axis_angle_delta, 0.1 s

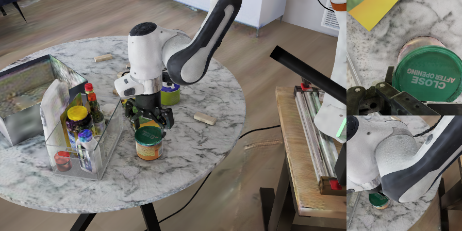R 589 138 68, -1 0 -100, -95 32 1, 88. Camera 425 992 814, 8 -78 -62, -99 -10 -1

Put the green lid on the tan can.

position: -0.7 -0.9 2.6; rotation: -0.91 -0.41 -0.06 0.1; gripper: 8.8
